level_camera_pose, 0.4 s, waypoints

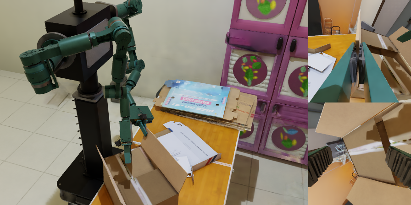R -111 951 954, 8 75 -66, -2 66 75, 80. L -39 983 1170, 41 28 -87, -82 -30 -48, 4. Camera 1211, 0 56 83, 100 0 0
R472738489508575434498566575080 L490746542541528413418470452004

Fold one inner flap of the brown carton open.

R474750489532570436469571563080 L491746543541528413418470451000
